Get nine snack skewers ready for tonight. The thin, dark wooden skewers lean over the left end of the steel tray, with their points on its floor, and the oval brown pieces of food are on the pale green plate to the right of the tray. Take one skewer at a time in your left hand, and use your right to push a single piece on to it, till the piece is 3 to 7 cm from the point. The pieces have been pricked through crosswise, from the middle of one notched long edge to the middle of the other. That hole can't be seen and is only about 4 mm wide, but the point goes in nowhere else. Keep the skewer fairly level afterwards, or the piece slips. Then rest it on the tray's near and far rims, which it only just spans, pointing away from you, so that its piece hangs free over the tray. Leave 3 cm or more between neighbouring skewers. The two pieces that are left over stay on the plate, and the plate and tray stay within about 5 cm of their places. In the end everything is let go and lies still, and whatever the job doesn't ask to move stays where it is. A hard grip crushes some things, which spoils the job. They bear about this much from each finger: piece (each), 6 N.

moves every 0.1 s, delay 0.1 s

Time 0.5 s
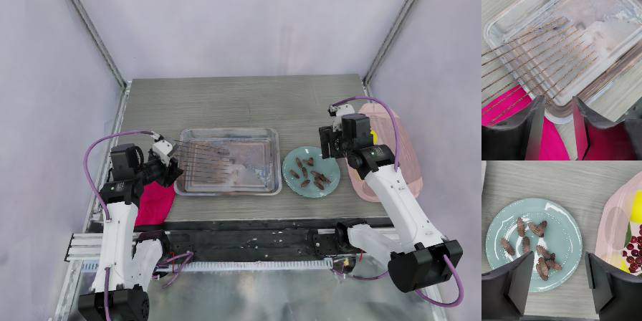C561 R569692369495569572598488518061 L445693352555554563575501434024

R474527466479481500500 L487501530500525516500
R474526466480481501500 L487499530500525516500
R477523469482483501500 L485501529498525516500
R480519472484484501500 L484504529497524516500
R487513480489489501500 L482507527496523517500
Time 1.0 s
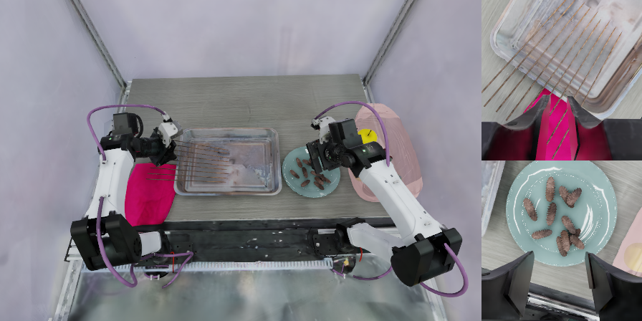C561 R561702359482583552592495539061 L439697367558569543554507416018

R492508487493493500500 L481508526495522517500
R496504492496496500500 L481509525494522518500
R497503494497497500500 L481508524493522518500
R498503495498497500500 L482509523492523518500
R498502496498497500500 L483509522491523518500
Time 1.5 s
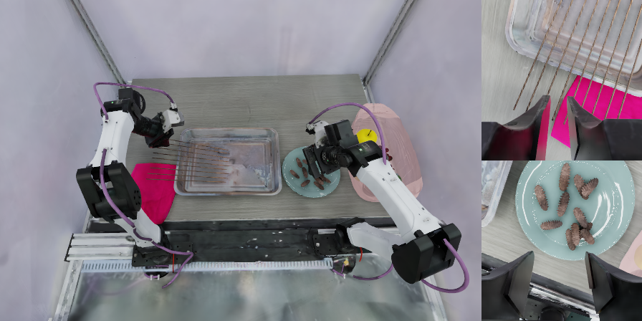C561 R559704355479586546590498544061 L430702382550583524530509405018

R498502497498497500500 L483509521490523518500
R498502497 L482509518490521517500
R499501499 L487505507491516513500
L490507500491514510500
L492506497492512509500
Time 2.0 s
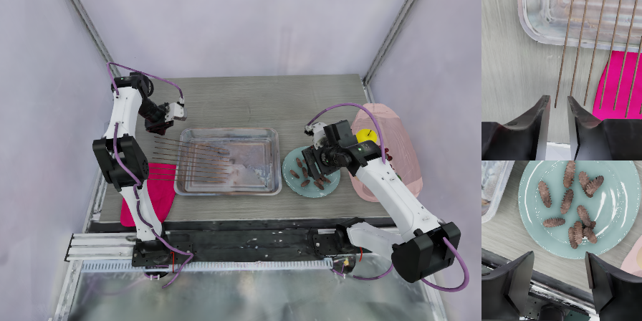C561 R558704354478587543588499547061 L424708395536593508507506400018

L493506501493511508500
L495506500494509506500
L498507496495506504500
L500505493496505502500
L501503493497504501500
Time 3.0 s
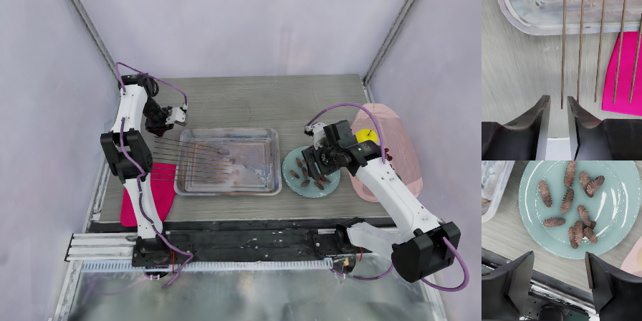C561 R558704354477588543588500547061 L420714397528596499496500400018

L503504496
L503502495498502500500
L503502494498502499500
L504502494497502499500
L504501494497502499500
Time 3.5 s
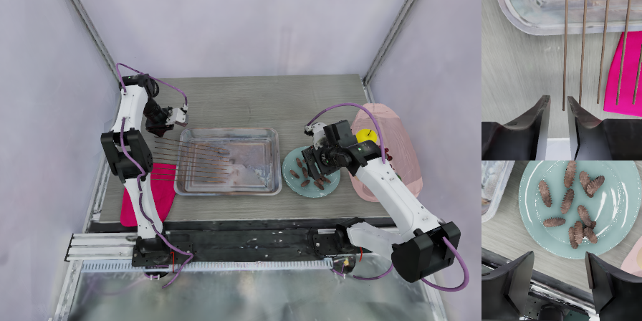C561 R558704354477588543588500547061 L420716398527596499495500400018

L503499495
L503499495
L502499496
L501499498
hold
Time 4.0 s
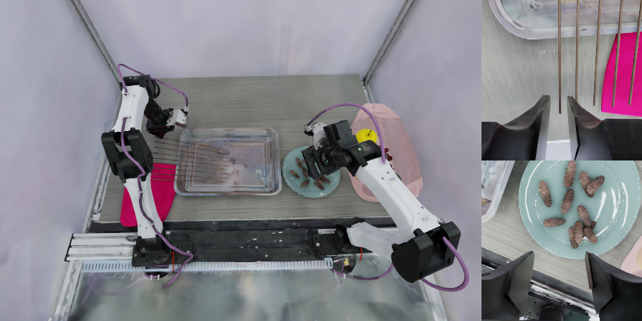C561 R558704354477588543588500547061 L421716396527596496494498400018

L501498501
L501497502
L501498502
L501498502
hold
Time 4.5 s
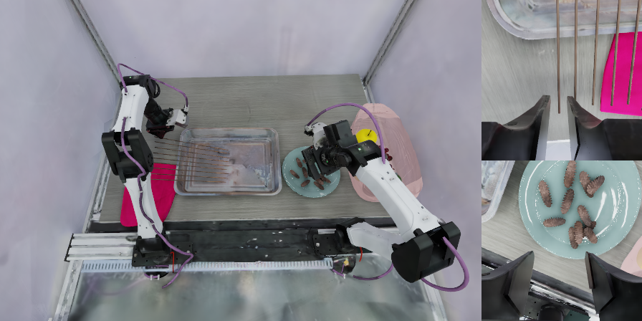C561 R558704354477588543588500547061 L421716396527596496494497400018

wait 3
R498501501500496499500
R497504502500491497500
R495507503500484495500
R493508504500478494500
R491509504501474494500
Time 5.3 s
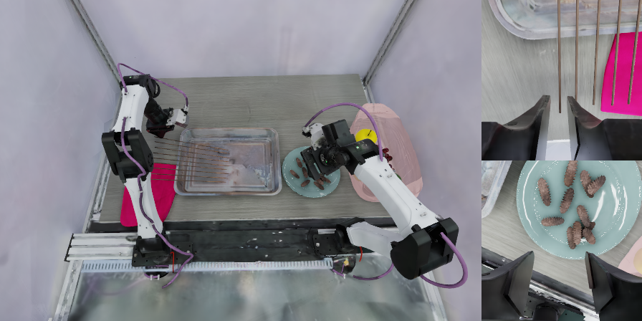C561 R558706355478589540585498553061 L421716396528596496493498400018

R490508505501472494500
R489508506502471494500
R489508507502470493500
R488508507502470493500
R489508507502470494500
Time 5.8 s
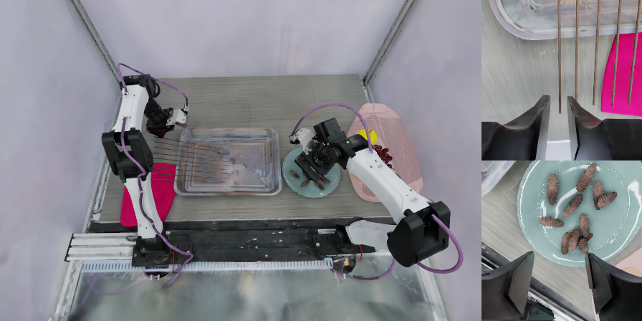C561 R556711355475592530564492576061 L421716396528596496493498400018

R489508506501470494500
R489508506501470494500
R489508505501470494500
R489509504500470494500
R491510503500470494500
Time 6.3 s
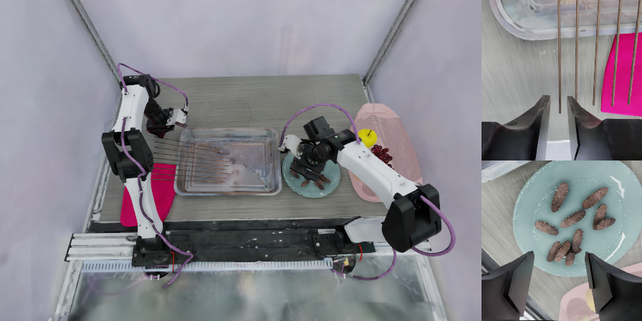C561 R553714358475595521535488593061 L421716396528596496493498400018

R491510502499470493500
R491510501499470493500
R491510500498470493500
R493511499498470492500
R494511499497470492500
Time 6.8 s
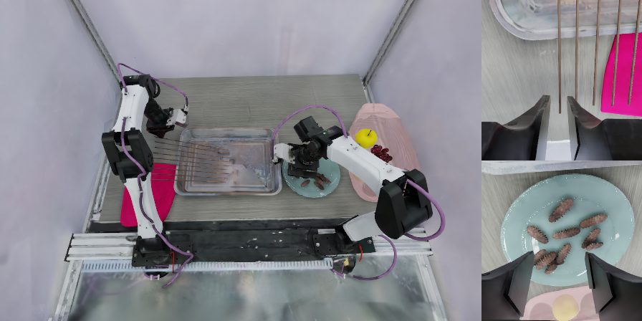C561 R549718361477597513502487599061 L421716396528596496493498400018

R495511498497470491500
R496511498498470491500
R497511498498471490500
R499511497498472490500
R500508497498479492500
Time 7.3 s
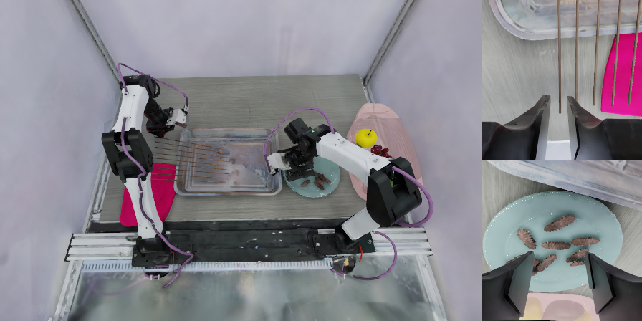C561 R546723362482598505468489594061 L421716396528596496493498400018

R502507496498480492500
R501506497498481492500
R501507497497481492500
R501508496497481492500
R502508495497482492500
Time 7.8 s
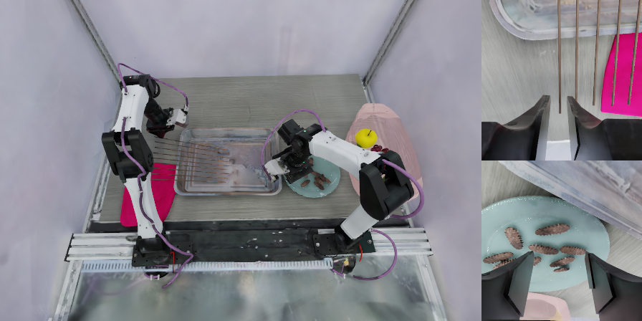C561 R544725364488599503448491585061 L421716396528596496493498400018

R503505494497486493500
R504503493497490495500
R505501493497494496500
R505501492497496496500
R506501492497498496500
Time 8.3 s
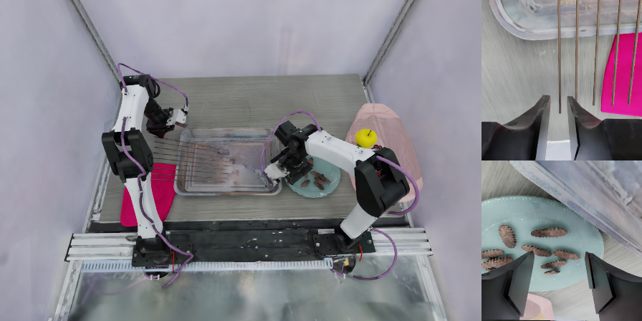C561 R543727365491600501437493578061 L421716396528596496493498400018

R505501492497498496500
R505501493497499497500
R503501494498499498500
R502501497
R501501498
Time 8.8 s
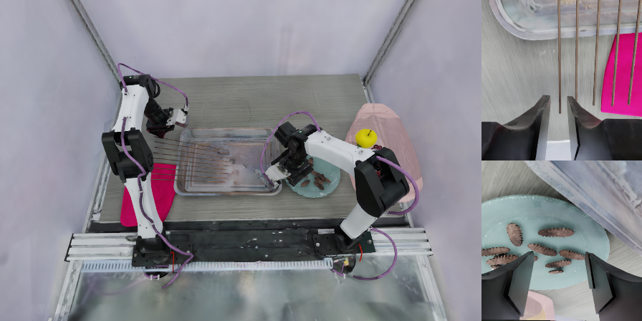C561 R545727363494600499436497577061 L421716396528596496493498400018

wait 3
R500507497502497500500 L500506500
R500512495505495500500 L501512500
R500513494505495500500 L501512500
R501513496505496500500 L502516499
R498507504506498502500 L502514499
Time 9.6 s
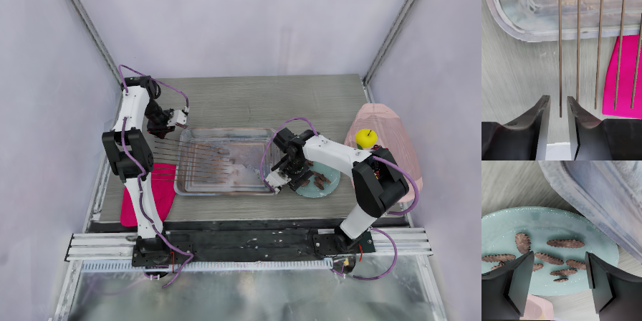C561 R545731360497600498432500574061 L421718397528596496493498400018

R498506506506499503500 L501515499
R498506504504499503500 L501513498
R499507502503500502500 L500511499
R499508502503500502500 L500511499
R500510501 L500511498
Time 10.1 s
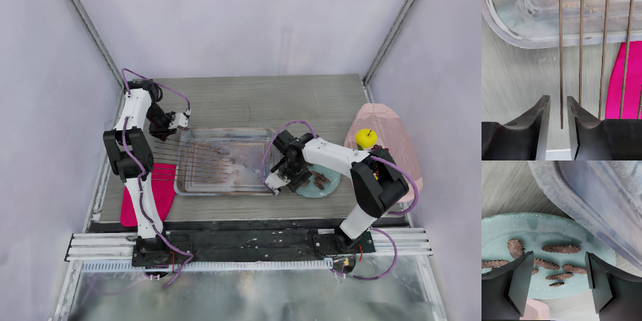C561 R545733361496600501431496573061 L421722397528596496493498400018

R501510500 L500510498
R501508500 L500508498
R501507500 L500505498
R501506499 L500503498
R502506498 L500503497
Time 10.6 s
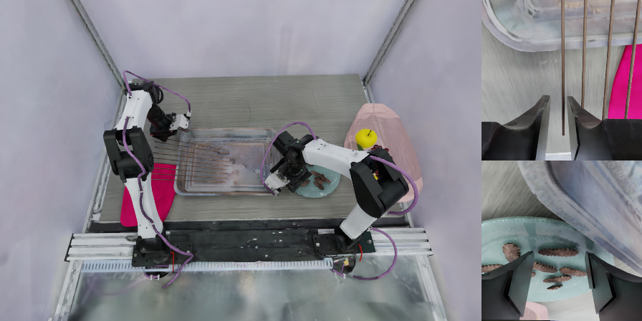C561 R544734362495600503431494573061 L421724397528596497493499400018

R502506498 L500503496
R502507498 L500503496
R502505498 L500503496
R501503499 L500500498
R501502499
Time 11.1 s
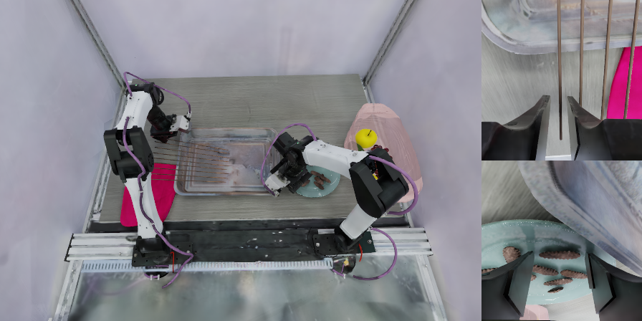C561 R544735362495600503431494573061 L422725396528596495493497400018

R501502499 L500497500
R501502499 L500497500
R501502499 L500497500
R501502499 L500496500
R501502499 L500496500
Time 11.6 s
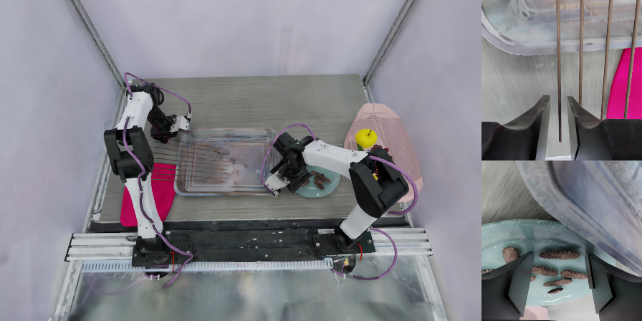C561 R544735362495600503431494573061 L422725396528596495493497400018

R501502499 L500496500
R501502499 L500496500
R501502499 L500496500
R501501499 L500496500
R501502499 L500497500
R501502499 L500498500
R501502499
R501501499
R501502499
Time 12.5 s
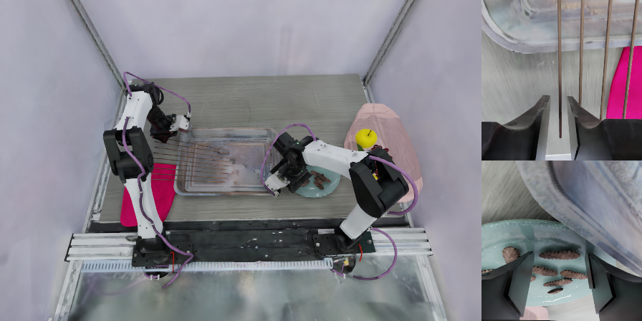C561 R544735362495600503431494573061 L422724396528596496493498400018

R501502499
R501502499499500500483 L500501500500500500482
R501502499499500500483 L500501500500500500482
R502502498499500499487 L500501500500500500490
R503502496
R503502496
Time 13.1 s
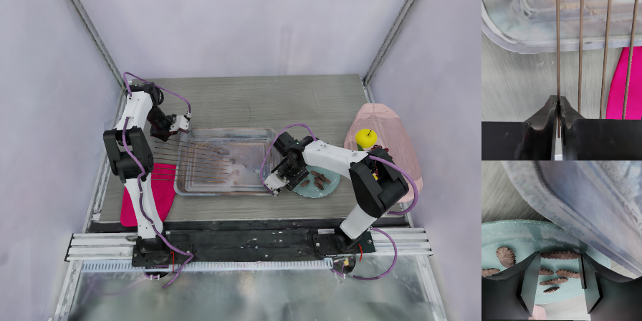C561 R544735363493600505431491572046 L422724396528596496493498400002

R503502496
R503502496
R503502496
R503501496
R503501496
R503501496
R503501496
R503501496
R502501496
R502501497
R501501497
R501501497
R501501498
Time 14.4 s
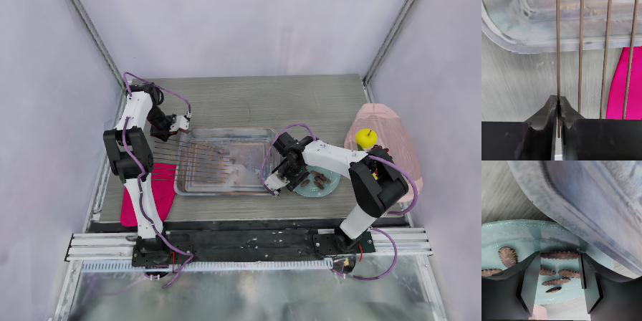C561 R544735362495600505431493572046 L422725396528596496493498400002

R500501498
hold
R500496498 L499492500
R500492498 L498485500
R499484500500500501500 L497472496500497498499
R498476501501500502500 L496460493500494496499
R493466506505500505500 L498455483499489492499
R485455517511501510500 L501452474498485490499
R475446530518501515500 L506460463496482489499
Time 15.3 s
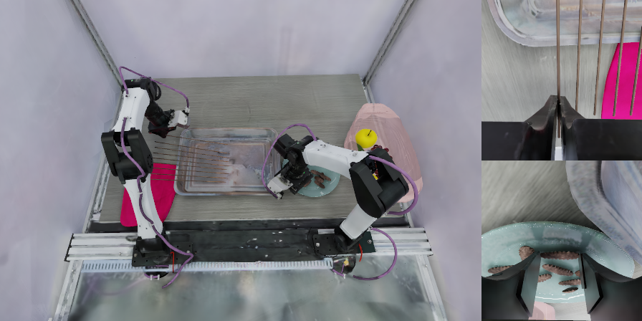C561 R548734357500600497431502572045 L422716396531595499497499400002

R469440538522501518500 L512471455494481489499
R470448536521501517500 L515485458492484490499
R472452534521502517500 L518493461492484491499
R472453533521502517500 L519496465493484492499
R470452535522501518500 L521499464493484492499
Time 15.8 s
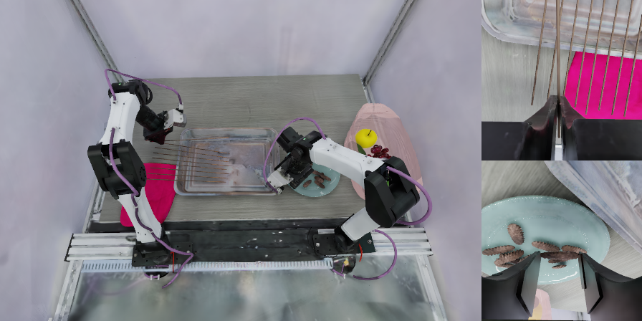C561 R545724361493600507432490572045 L426707381540592501516494402002

R469451537523501519500 L523494466494484492499
R466451540524501520500 L526492469496484492499
R466451541525501520500 L528493469495485492499
R465452541526502521500 L530494468494484492499
R465452541526502521500 L530493468494484492499
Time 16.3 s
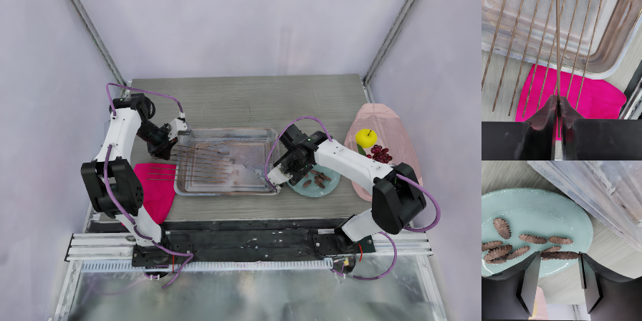C561 R542719364486598516433479571045 L434705365546589501533484407002

R466454540526502521500 L530494469494483492499
R468457538525501520500 L532493469494483492499
R468460535525501520500 L533492470494483492499
R469461534525501520500 L534492470493483492499
R466461533525502520500 L534491471493483492499
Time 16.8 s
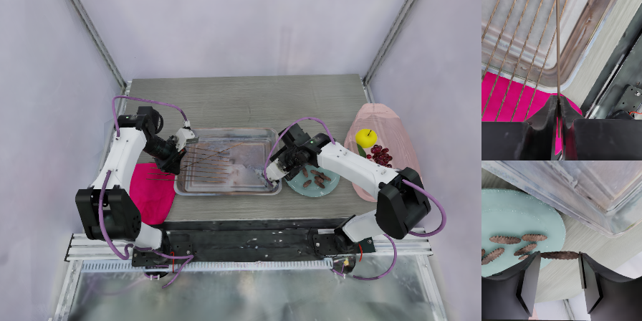C561 R537716370476593528437463568045 L445703350550586504547476415002

R466460533526502520500 L534491473492483492499
R466460532525502520500 L532492476493484492499
R470459531524503519500 L526494483493486493499
R471458531524503519500 L522495488494488494499
R471457530524503518500 L519495492495490495499
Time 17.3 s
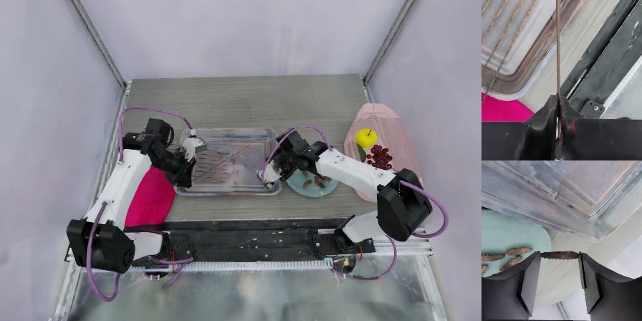C561 R531717372468587537440451563045 L455699338555583507558468425002

R472458528523503518500 L518497494496491496499
R473456528522503518500 L515497495497493496499
R475455527521503517500 L512497497497493497499
R476456526520503517500 L510498500498494497499
R475457525520503517500 L508499502498496498499
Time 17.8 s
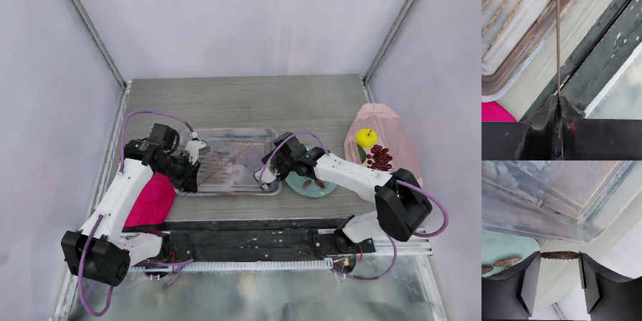C561 R528717373464582544443443559045 L460698334557582509563463432002

R475458525520503517500 L505501504499498498499
R474458525521503517500 L504501506
R476458525519503516500 L503501506
R479458524518503515500 L503501506
R482458523516503514500 L503501506
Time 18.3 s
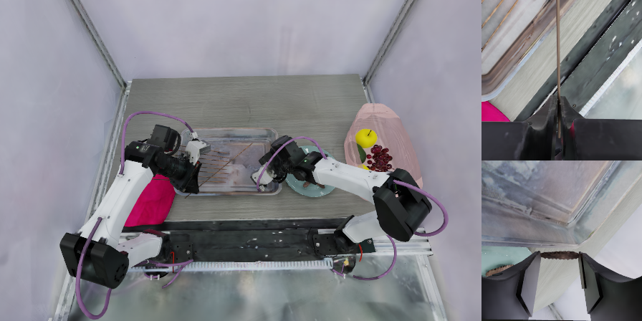C561 R524717374460578549445438556045 L461698333557581509565462434002

R483460522515503514500 L503501505
R484462520514503513500 L502501504
R484462520514502513500 L501501503
R485464519513502512500 L501501502
R486466517512501511500
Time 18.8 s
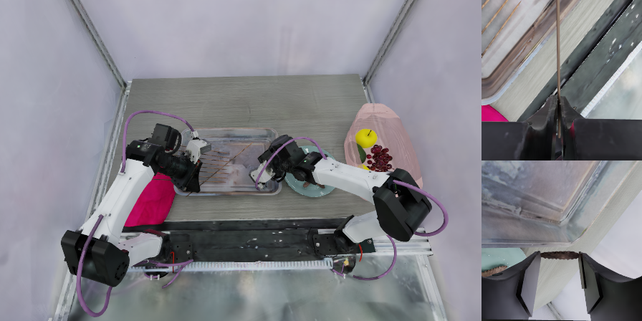C561 R523715376459575552448434554045 L462698334558581509564461434002

R488470514510501510500
R490476511508500508500
R492483508506500505500
R495489506503500503500
R497494504
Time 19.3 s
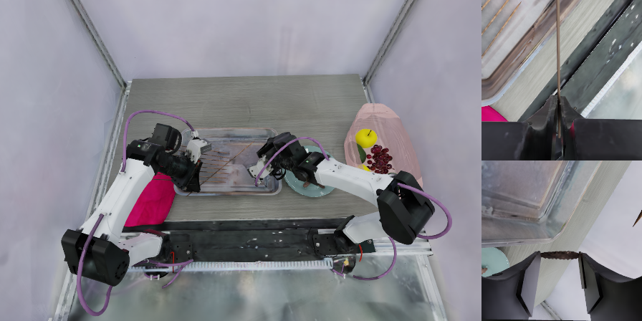C561 R521708379454566559454425548045 L462698334558581509564461434002

R498496502
R498498501
hold
hold
R500502499
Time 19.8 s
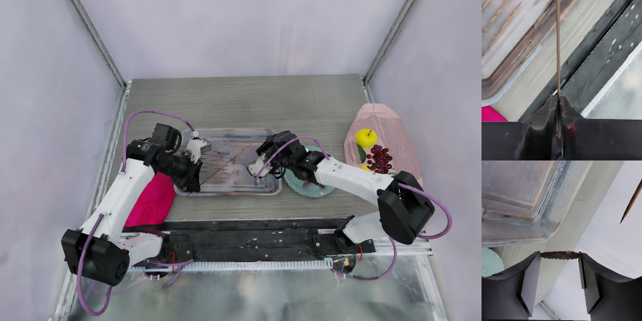C561 R520707380453565560455424547045 L462698334558581509564461434002

R501503499
R501503499
R501503499
R501503499
R501503499
R501503499
R501503499
R501503499
R491494500
R481485500499502499500
R471477501
R469475501499504499500
R483487500498504498500
R494497499498505497500
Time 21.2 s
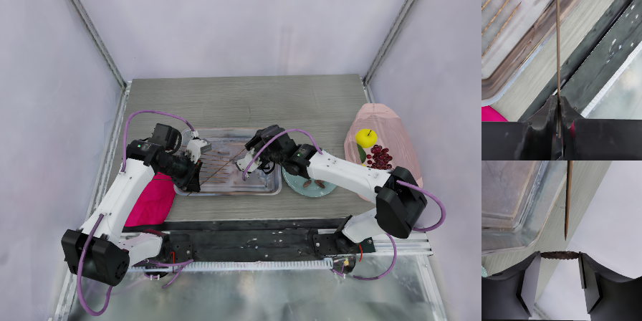C561 R509697381451563560457422546045 L462698334558581509564461434002

R504506499498504496500
R505508499498503496500
R503506500499502498500
R501503501
R501502501
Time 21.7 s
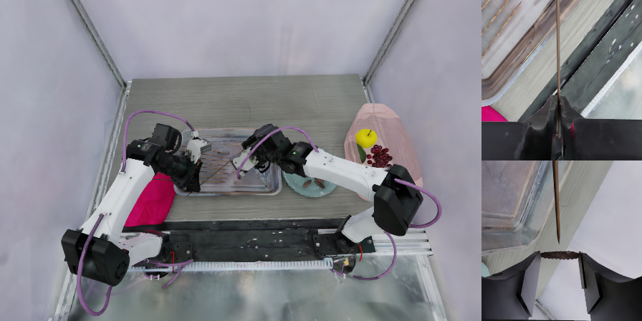C561 R509697380454565561457424549045 L462698334558581509564461434002

R500502501
R500502501
hold
hold
hold
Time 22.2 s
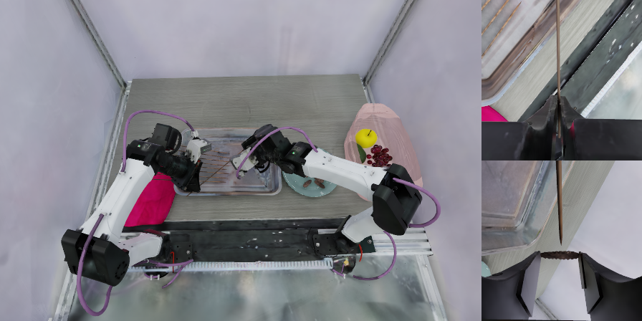C561 R509698380455565561457424549045 L462698334558581509564461434002

hold
R497499499500499500500
R495499497
R495499497500498500500
R496500496
R498501497
R497501497500498499500
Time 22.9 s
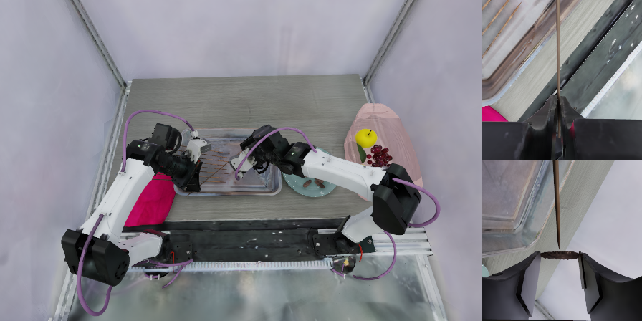C561 R507697380454565561456424548045 L462698335558581509564461434002

R497501497
R497501497
R497501496500498500500
R496501495500497500500
R495501494
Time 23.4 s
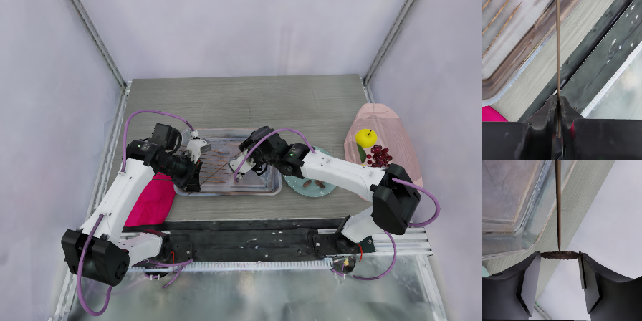C561 R506697378453565560455424548045 L462698335558581509564461434002

R494501493500497500500
R493500492
R493500492500499500500
R494500493
R494500493499502500500
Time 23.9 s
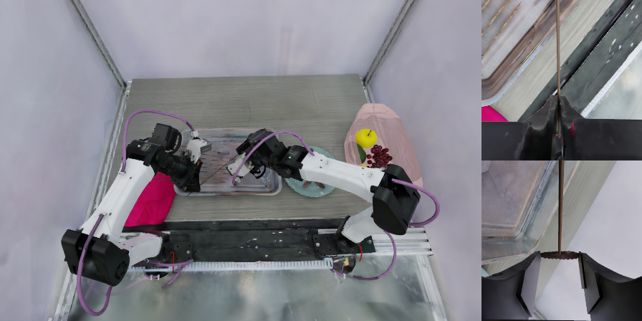C561 R503697376452565559454424546045 L462698334558581509564461434002

R495501494
R495501494499503499500
R496501495
R496500495
R495500495500502500500
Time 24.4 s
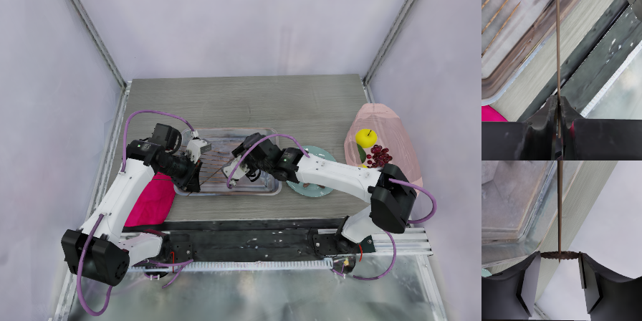C561 R501697373453566559455425548045 L462698334558581509564461434002

R495500494
R494500494
R494500494
R494500494500502500500
R494500494
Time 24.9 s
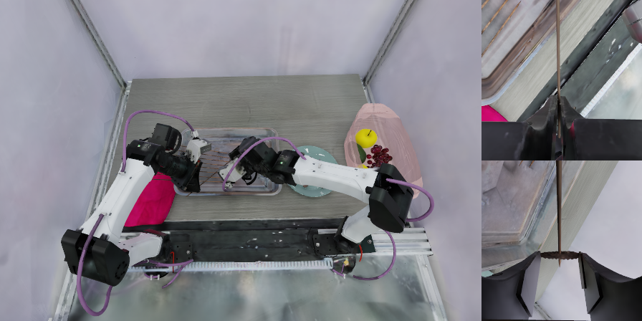C561 R499697371454565560455425548045 L462698334558581509564461434002

R494499494
R494500494
R495500495
R498500497
hold
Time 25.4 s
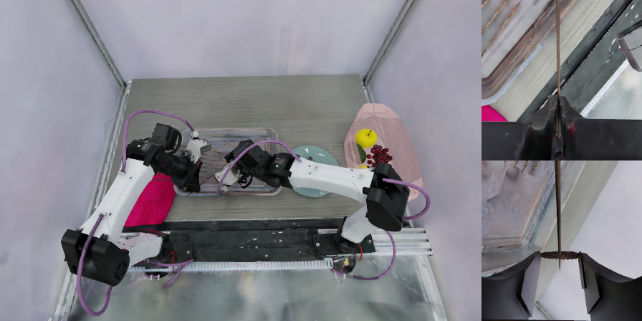C561 R496697369455565561456424548045 L462698334558581509564461434002

hold
hold
hold
R501499500500501500515
R501499500500501500515
R503496497500501500512
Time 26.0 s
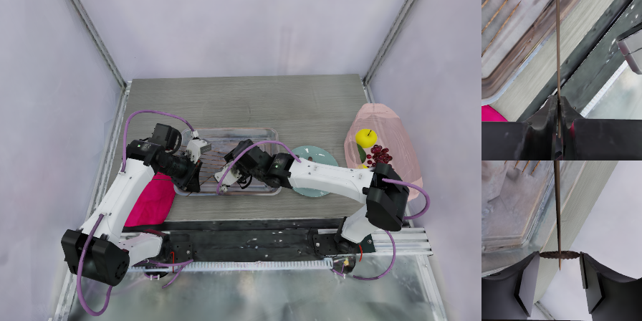C561 R496697368455565561456424548054 L462698334558581509564461434002

R506494493
R513489488499501501500
R520482484498503502500
R531482487494508506500
R540488490491512508500
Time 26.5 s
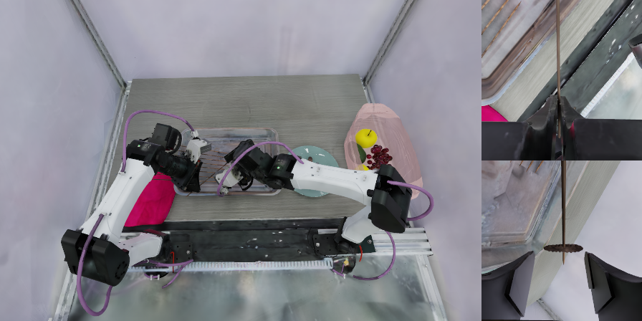C561 R498695366456566561457425550060 L462698334558581509564461434002

R547499495487516509500
R551511498483518508500
R554520498481519508500
R553524496479519508500
R552524493479518509500
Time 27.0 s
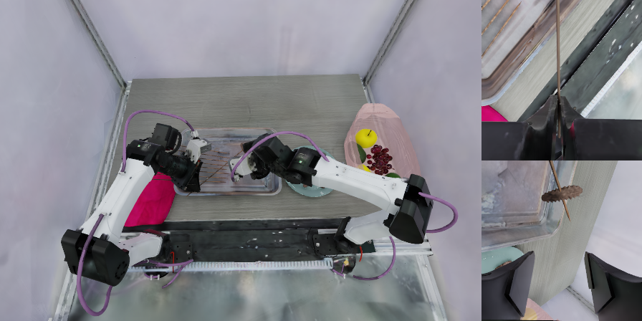C561 R513690366460568562479428566060 L462698334558581509564461434002

R550522493479518510500
R549521492479518511500 L505501501501498501499
R547521490479517511500 L510503503501496502499
R545522489479516511500 L523506506503490504499
R543522488480515511500 L532511510505484506499
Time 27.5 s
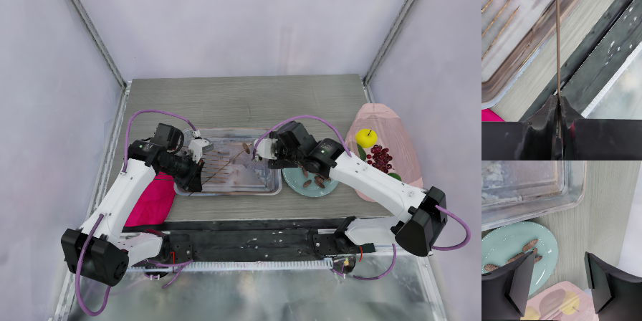C561 R531693368466575557507441581060 L465698335558581510564462433002

R531520487483511509500 L527512511505482506499
R528520487484510508500 L527514515505478507499
R526519487484509509500 L528513520506474507499
R526518488485508508500 L527514521507475507499
R530517488484510509500 L532517520506475508499
